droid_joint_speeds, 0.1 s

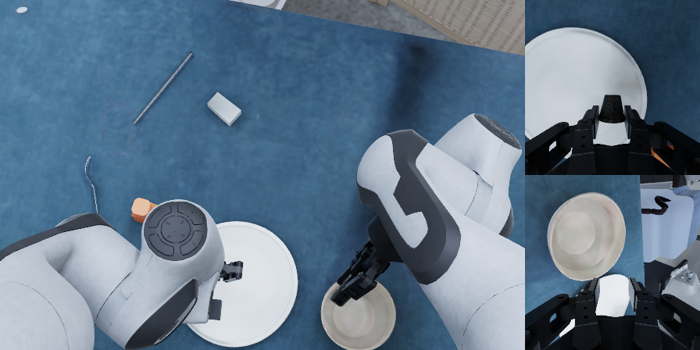R joints -1 19 9 -125 22 106 54, 389 -102 118, -59 32 -74, -75 12 65, 34. L joints -34 0 13 -161 0 161 101, 349 114 67, 0 0 -100, -21 98 0, 29. Camera 233 -22 1090, 28 9 -96, 30 -95 0

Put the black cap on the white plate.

[-0.16, -0.32, 0.01, -0.42, 0.14, 0.36, -0.89, 0.59, -0.08, 0.24, -0.13, 0.27, -0.12, -0.04, -0.11, 1.00]
